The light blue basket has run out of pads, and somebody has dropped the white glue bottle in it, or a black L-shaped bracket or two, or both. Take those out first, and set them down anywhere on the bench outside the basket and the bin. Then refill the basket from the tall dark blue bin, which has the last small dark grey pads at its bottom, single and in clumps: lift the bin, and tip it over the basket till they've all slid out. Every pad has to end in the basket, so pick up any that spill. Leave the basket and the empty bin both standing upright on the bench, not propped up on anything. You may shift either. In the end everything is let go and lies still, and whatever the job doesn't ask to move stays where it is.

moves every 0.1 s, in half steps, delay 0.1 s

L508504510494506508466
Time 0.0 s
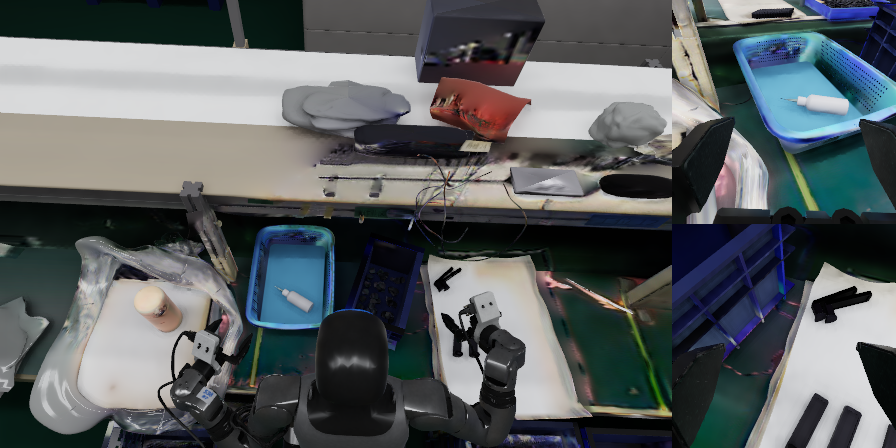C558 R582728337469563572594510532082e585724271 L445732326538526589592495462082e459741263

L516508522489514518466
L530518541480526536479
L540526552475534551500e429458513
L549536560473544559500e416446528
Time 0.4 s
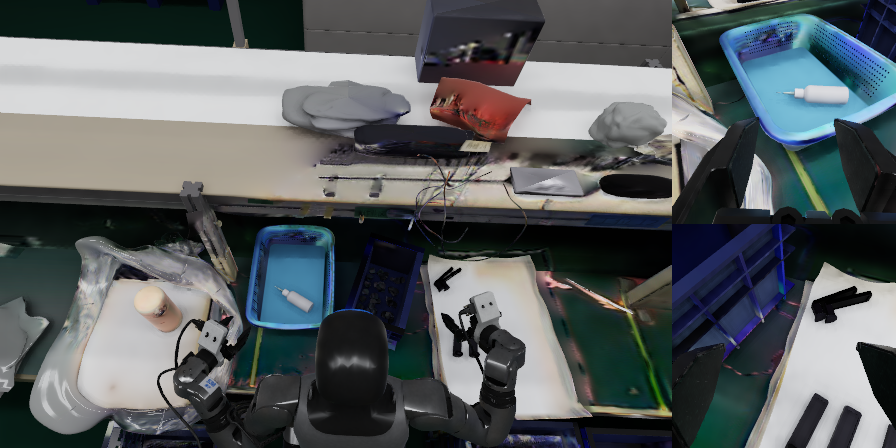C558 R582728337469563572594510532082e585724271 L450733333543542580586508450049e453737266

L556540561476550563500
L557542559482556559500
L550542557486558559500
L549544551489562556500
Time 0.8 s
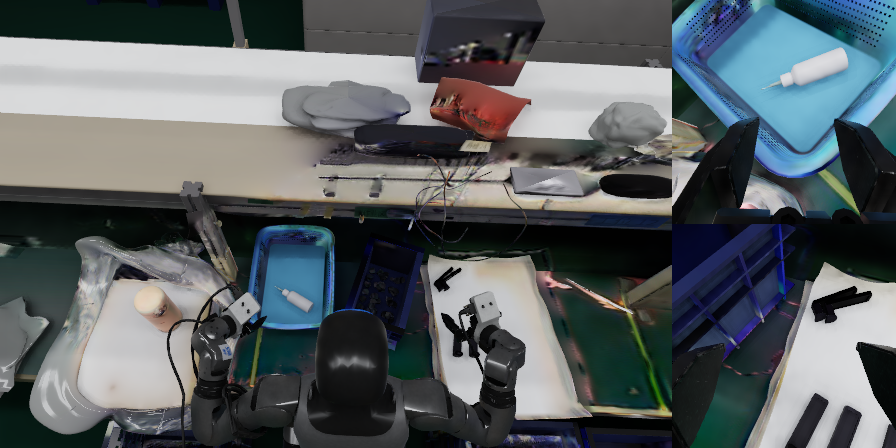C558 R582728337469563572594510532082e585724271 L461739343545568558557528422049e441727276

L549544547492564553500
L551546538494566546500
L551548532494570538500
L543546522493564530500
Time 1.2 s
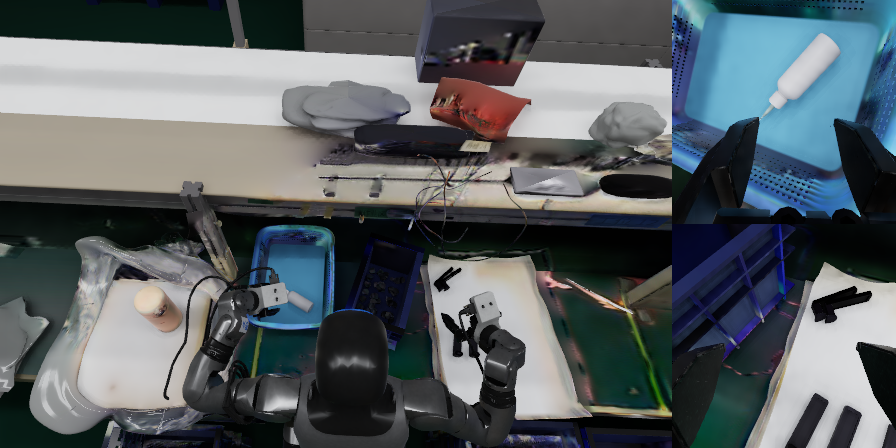C558 R582728337469563572594510532082e585724271 L473746351544582537512536407049e437720291

L532544515492556526500
L518532509492540521500
L511522509495530516500
L503508508499516511500
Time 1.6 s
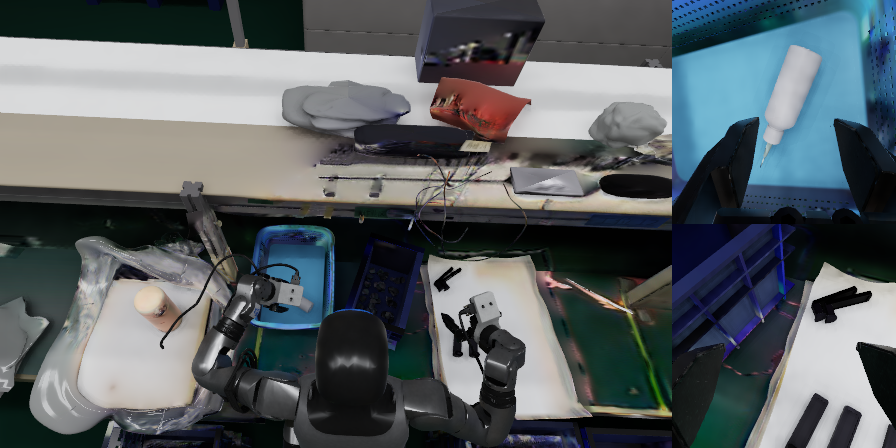C558 R582728337469563572594510532082e585724271 L478753352542589519480530407049e440719300

L501498510502508506500e499488511
L497490511e496486506
L497488511
L501488510505498496500
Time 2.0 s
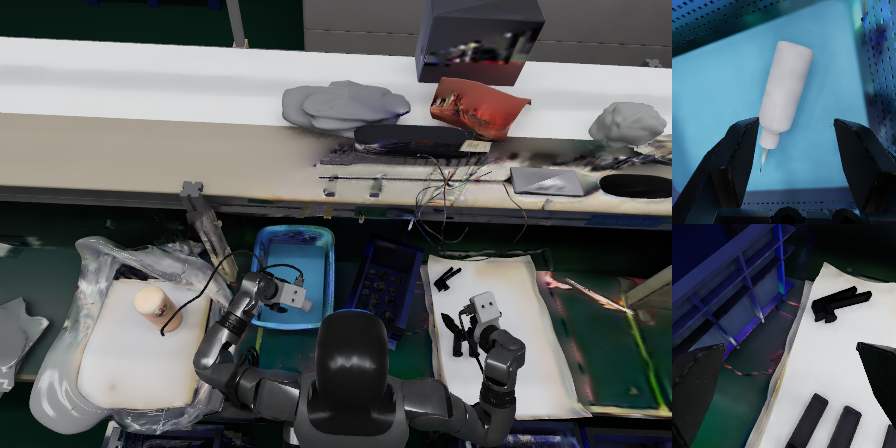C558 R582728337469563572594510532082e585724271 L478755352539591516475527407049e440719302

L500484513505498496500
L499486511505498496500
L500490506
L499494504
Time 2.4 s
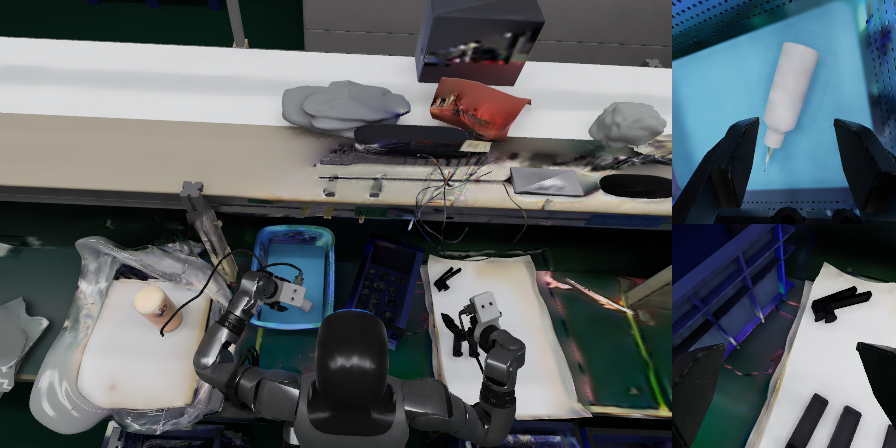C558 R582728337469563572594510532082e585724271 L478753353540590518476530407049e440718302

hold
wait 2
L506506504497512505500
L511514509493524511500
L518534511485538520500
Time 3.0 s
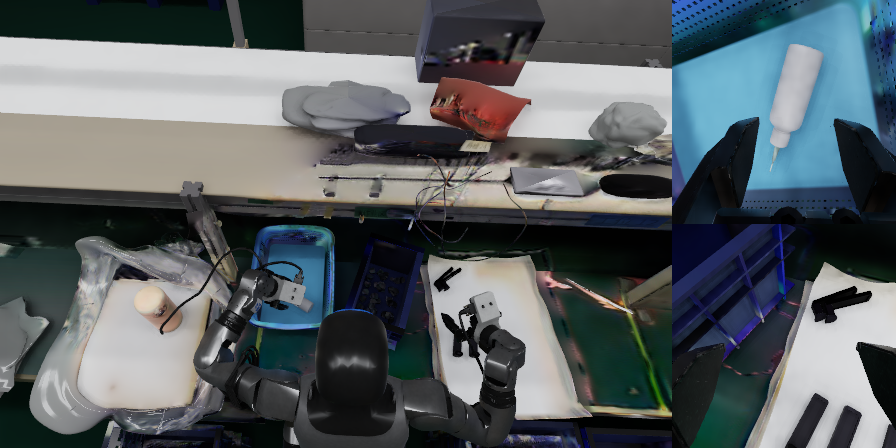C558 R582728337469563572594510532082e585724271 L480753354541590516471530409049e442718305

L517554507480546528500
L513566502482534523500e536498545
L505572496489518516500e523502524
L500564494492506509500
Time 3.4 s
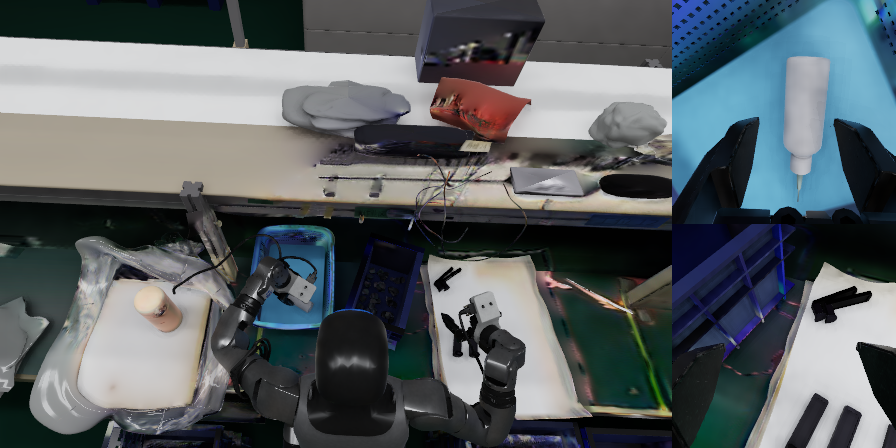C558 R582728337469563572594510532082e585724271 L483762356532595502451518415049e448719312

L507548496
L503530497
L501516497
L501508496499502503460
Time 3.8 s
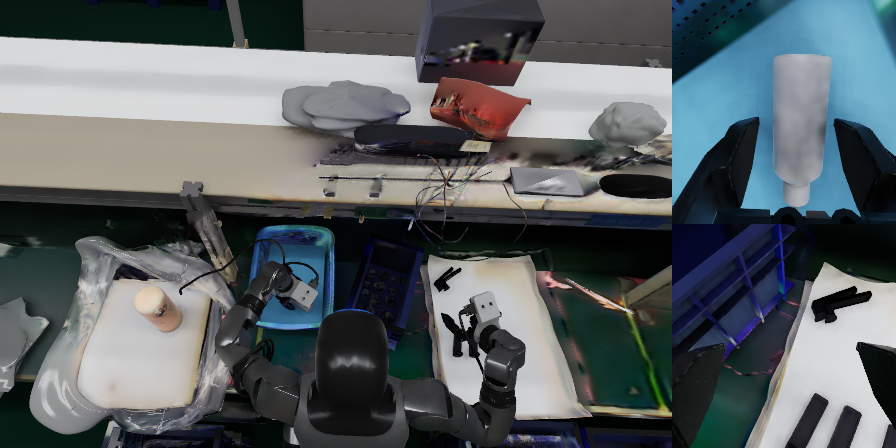C558 R582728337469563572594510532082e585724271 L484767356532595500450517415049e449720313

L501506496499502503460
L501504496501502502465e497490503
L501504496501502502469e497490503
L501504496498502501469
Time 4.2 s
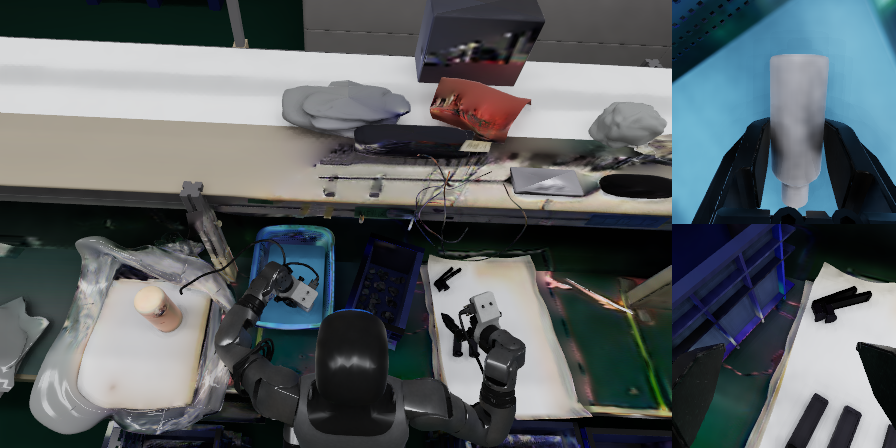C558 R582728337469563572594510532082e585724271 L484767356531595501449518416032e449719313

L501504496498500501469
L501504497
L501504497
L501504497
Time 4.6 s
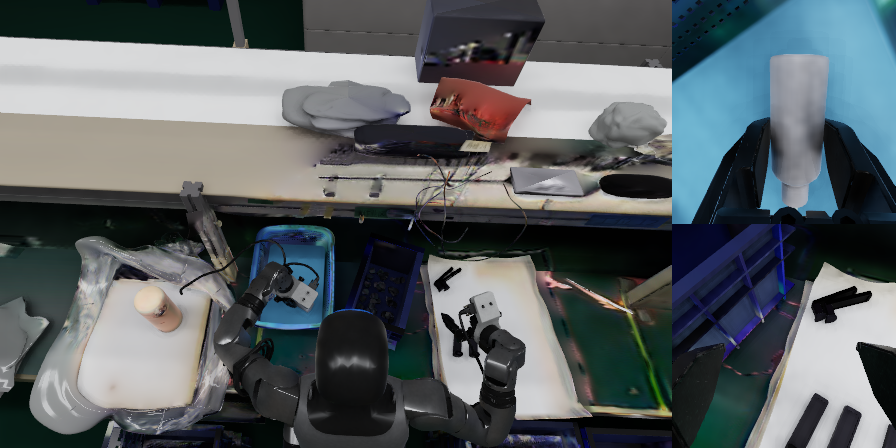C558 R582728337469563572594510532082e585724271 L484767356531595501449517416032e449719313

hold
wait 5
L499476496
L496450495498502501490
L499426492506494504490
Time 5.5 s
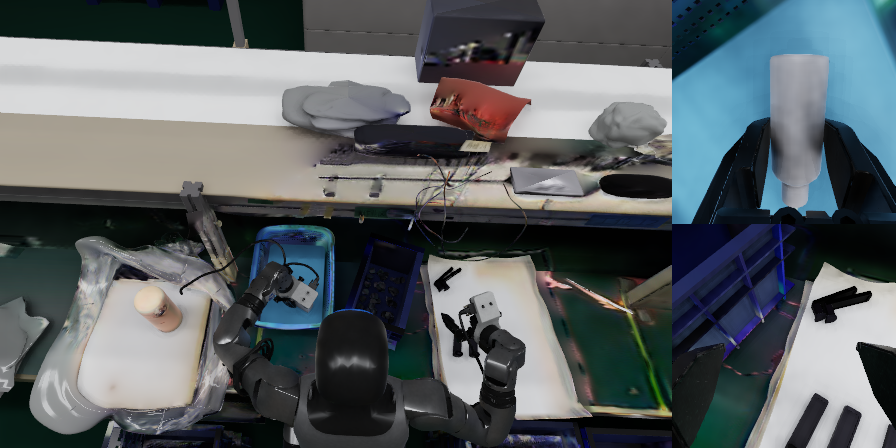C558 R582728337469563572594510532082e585724271 L483765354529596498449514415032e448717313

L508412497516482510490
L520412485523456499490
L532416477528438484490e467470471
L526418464527440460490e453478440
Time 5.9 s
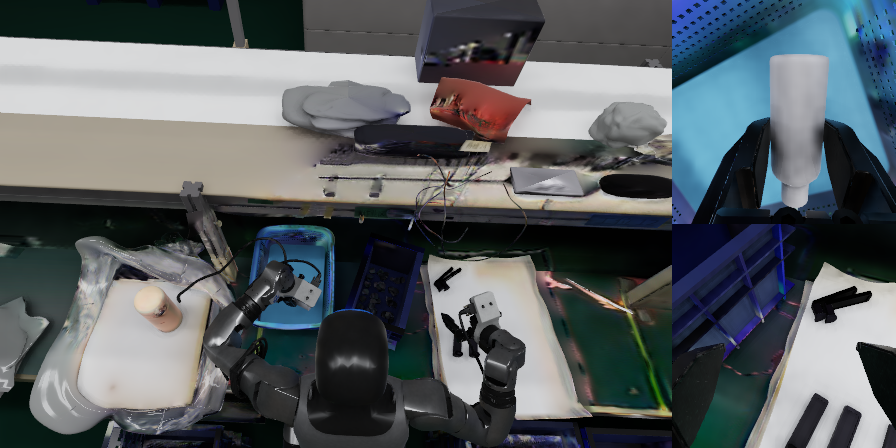C558 R582728337469563572594510532082e585724271 L485752352527595513467522408032e443713308

L522420451518454441490
L506432449517480444490
L500430462523498455490
L483436461529516480490
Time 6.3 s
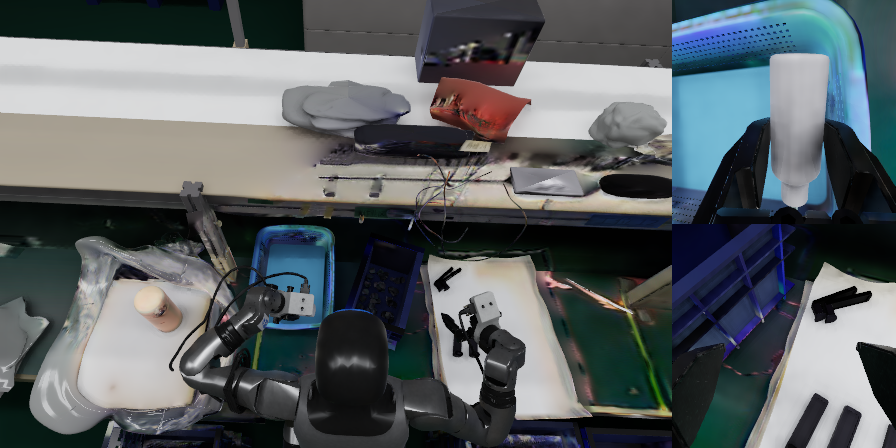C558 R582728337469563572594510532082e585724271 L484745340549584524494530405032e435711293

L470440455530526496490
L460460437532532519490
L455478422532534532490
L457530421525526536490
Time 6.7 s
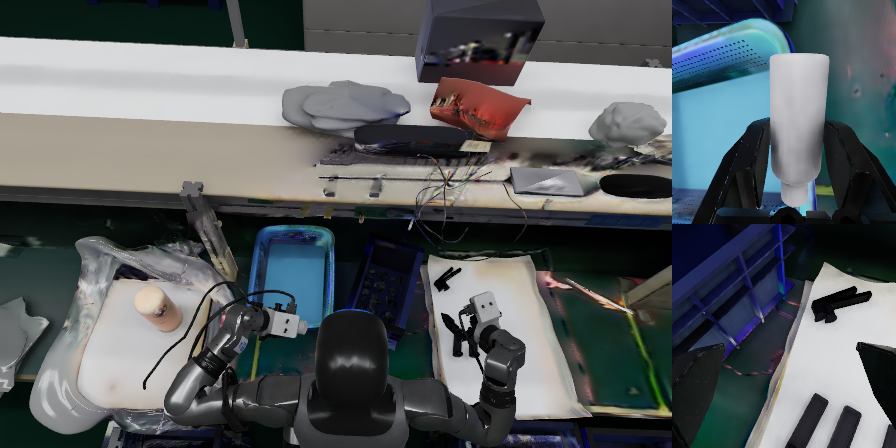C558 R582728337469563572594510532082e585724271 L479741326552583523479538410032e434712276

L464572430518518534490
L478592459512510523490e522508432
L492592484509506516490e513504468
L500578500504504507490
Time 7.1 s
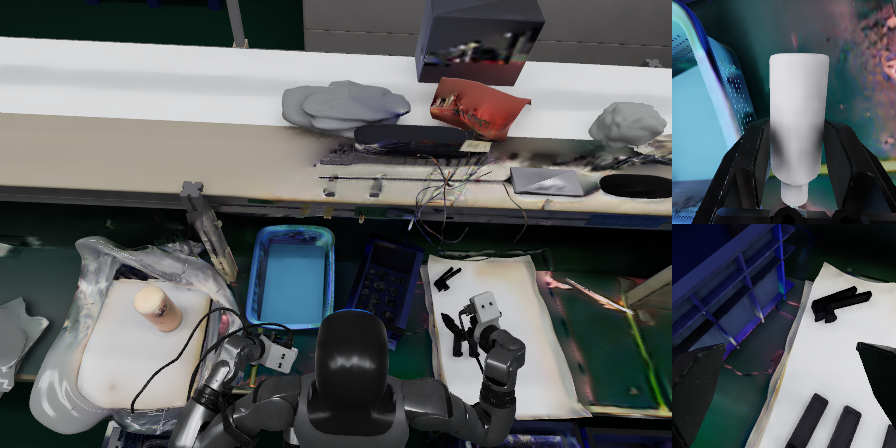C558 R582728337469563572594510532082e585724271 L475753318541587528468542415032e437716263

L503568503
L504552501
L506542498
L504526494498500501514
